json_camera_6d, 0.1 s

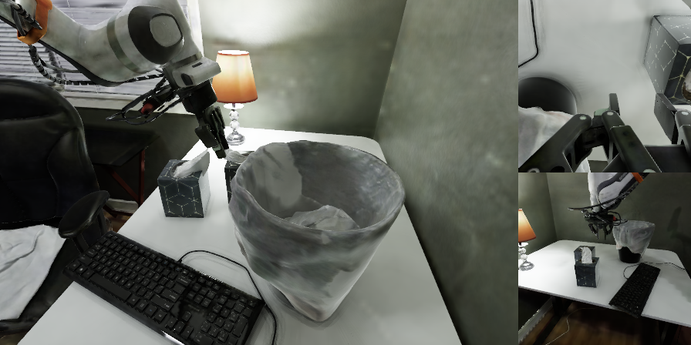R -90 -56 651, 32 81 50, 8 -54 84, 40. Camera 522, -1 -85 -53
{"arm": {"position": [-0.090, -0.056, 0.651], "rotation": [-0.945, 0.226, 0.237, 0.080, -0.543, 0.836], "gripper": 0.040}}

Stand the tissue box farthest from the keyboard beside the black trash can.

{"arm": {"position": [-0.046, -0.062, 0.721], "rotation": [-0.970, 0.131, 0.203, 0.105, -0.528, 0.843], "gripper": 0.040}}
